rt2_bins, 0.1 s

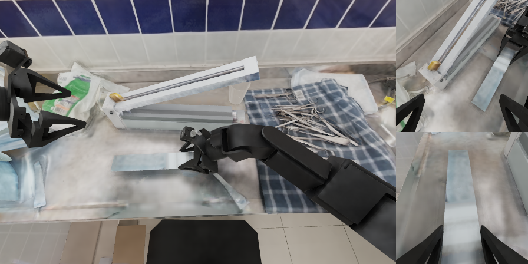R 405 70 47, -2 81 -58, 100 0 -4, 49. L 444 290 218, 45 -59 -67, -80 -60 0, 99. Base. Camera 220 24 503, 51 1 -86, 1 -100 -1

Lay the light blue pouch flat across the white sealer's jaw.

0 126 121 131 128 127 124 143 128 128 128 128 128 128 3 128 128 128
